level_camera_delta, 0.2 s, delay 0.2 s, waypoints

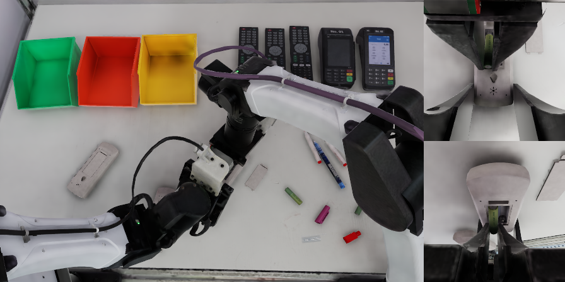R -4 667 240, -13 98 -17, 79 0 -61, 9. L -24 683 203, 49 56 67, 81 1 -59, 49. Camera 703, -3 91 42, 100 4 0

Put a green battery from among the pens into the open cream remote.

R503502500501500499493 L500500500499500501481
